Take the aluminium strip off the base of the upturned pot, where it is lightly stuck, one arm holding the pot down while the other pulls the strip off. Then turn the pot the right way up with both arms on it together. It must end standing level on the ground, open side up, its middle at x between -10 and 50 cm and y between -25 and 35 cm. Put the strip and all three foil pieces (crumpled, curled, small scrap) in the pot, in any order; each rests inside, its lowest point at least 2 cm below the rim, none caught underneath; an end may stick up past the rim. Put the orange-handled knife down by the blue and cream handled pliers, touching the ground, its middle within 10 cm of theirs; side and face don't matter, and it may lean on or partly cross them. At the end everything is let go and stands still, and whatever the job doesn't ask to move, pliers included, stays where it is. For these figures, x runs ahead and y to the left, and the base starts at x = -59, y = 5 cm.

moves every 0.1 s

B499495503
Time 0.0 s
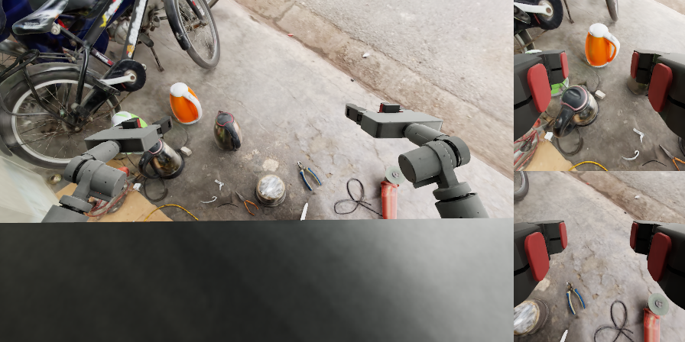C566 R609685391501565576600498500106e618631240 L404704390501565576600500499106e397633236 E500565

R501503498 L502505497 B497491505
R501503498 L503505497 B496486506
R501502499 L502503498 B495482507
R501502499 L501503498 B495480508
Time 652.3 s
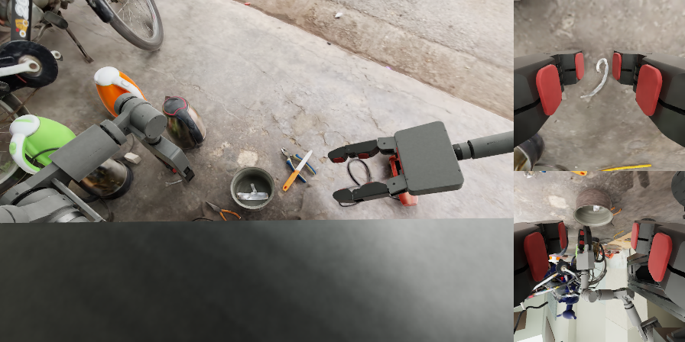C566 R561670318415553500499500400106e668573261 L424729346501600504578501438054e394612280 E500565

hold
L500500500500500500507
hold
hold
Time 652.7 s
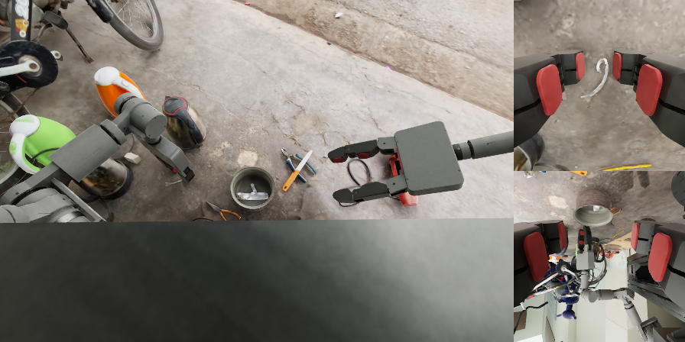C566 R561670318415553500499500400106e668573261 L424729346501600504578501438056e394612280 E500565

L500500500500500500505
hold
hold
L500500500499500498495
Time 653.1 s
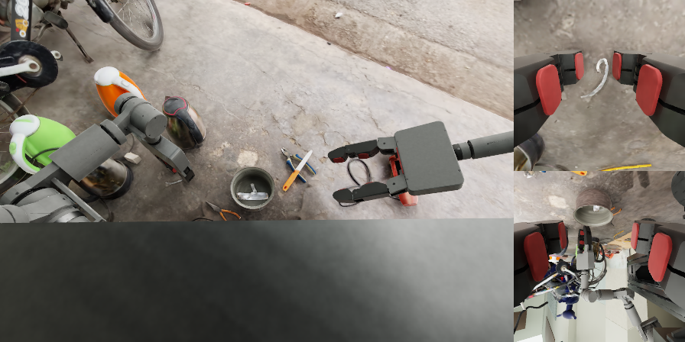C566 R561670318415553500499500400106e668573261 L425730346502600503578501438048e394612280 E500565

L501500499498500496490
L501500500499500498505
L501501500
hold
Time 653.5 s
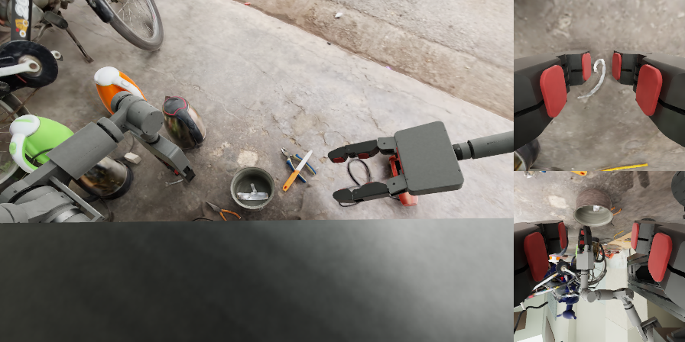C566 R561670318415553500499500400106e668573261 L425730346504600502579498439045e393611281 E500565

hold
L501500499
hold
hold
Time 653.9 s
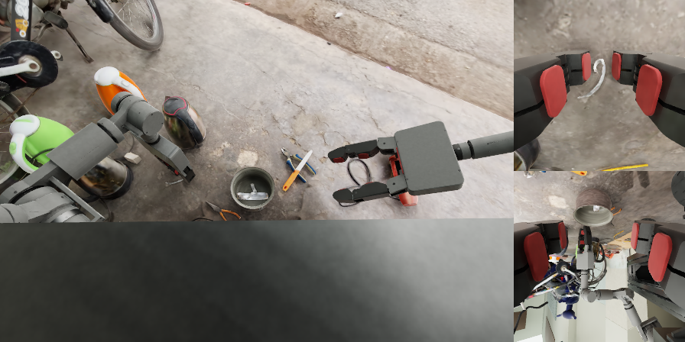C566 R561670318415553500499500400106e668573261 L425730346504600502579498439046e393611281 E500565

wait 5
L500499500
L500498500
hold
hold
L500500500500500500508
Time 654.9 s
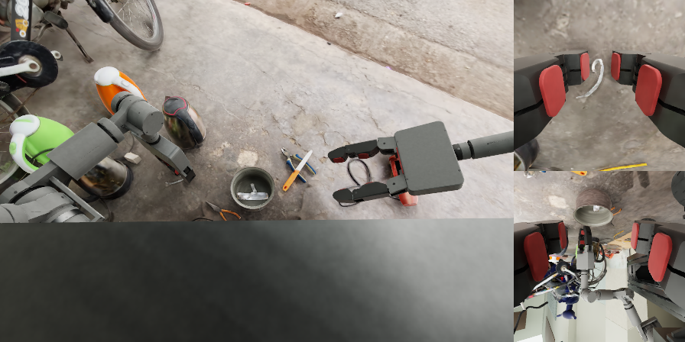C566 R561670318415553500499500400106e668573261 L426729346505600502579498439047e393611281 E500565

L500500500500500500505
hold
L500499500500500500508
L500500500500500500507
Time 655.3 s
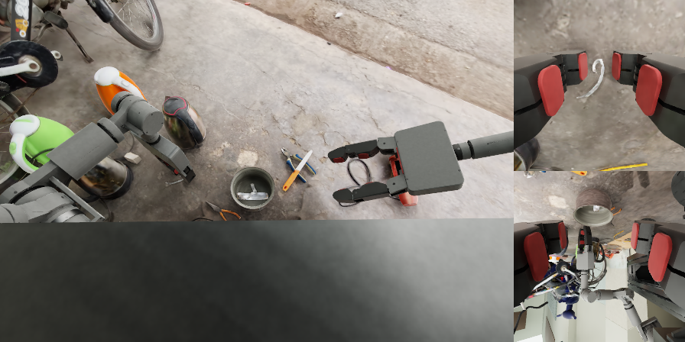C566 R561670318415553500499500400106e668573261 L425729346504600502579498439042e393611281 E500565

hold
L500500500500500500512
hold
hold
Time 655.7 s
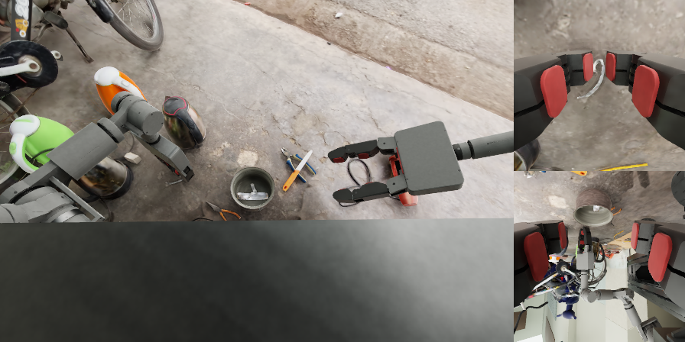C566 R561670318415553500499500400106e668573261 L425729346504600502579498439041e393611281 E500565

L500499500500500500512
hold
hold
L500500500500500500511
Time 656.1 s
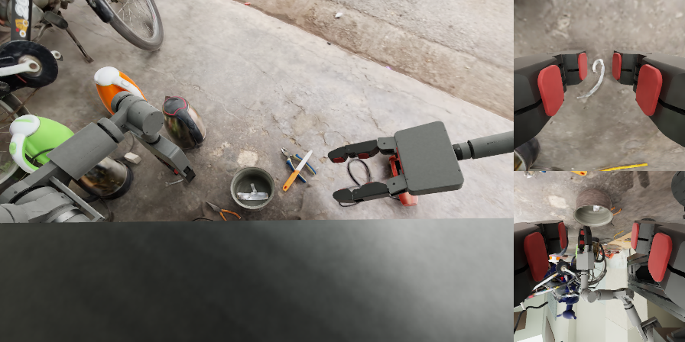C566 R561670318415553500499500400106e668573261 L425729346504600502579498439050e393611281 E500565

hold
hold
L500500500500500500516
hold
